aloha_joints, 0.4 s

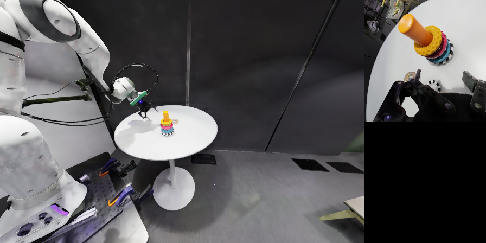R joints 24 22 11 -118 -60 122 5, 553 201 132, 39 -57 -72, -83 13 -55, 80. Camera 192 -485 498, 61 63 -49, 72 -70 -1
[0.421, 0.380, 0.188, -2.068, -1.049, 2.130, 0.085, 0.96]

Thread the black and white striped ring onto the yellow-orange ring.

[0.498, 0.580, 0.193, -1.865, -1.132, 1.968, -0.228, 0.95]
